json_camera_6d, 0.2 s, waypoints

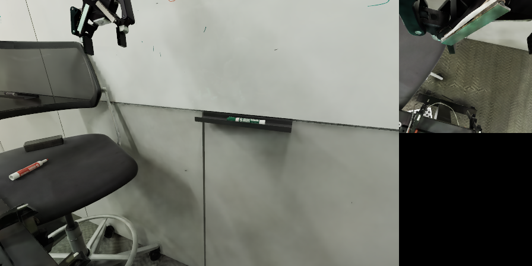R -208 -182 435, 10 99 7, 95 -7 -30, 88. Camera 302, -2 -93 -36
{"arm": {"position": [-0.208, -0.182, 0.435], "rotation": [0.297, -0.099, 0.950, 0.950, -0.070, -0.304], "gripper": 0.088}}

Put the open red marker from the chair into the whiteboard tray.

{"arm": {"position": [-0.295, -0.164, 0.541], "rotation": [0.278, -0.248, 0.928, 0.958, -0.004, -0.288], "gripper": 0.088}}
